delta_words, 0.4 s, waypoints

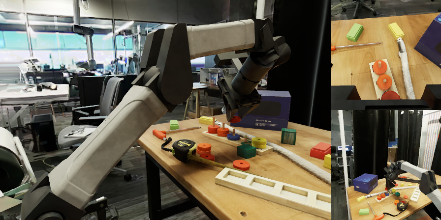R 198 153 611, -17 68 72, 95 -8 30, 33. Camera 234, 0 20 98, 100 2 0

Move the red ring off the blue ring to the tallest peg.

R left 21 up 23 away 24 tipaway 1 ccw 3 tipright 5 close 14
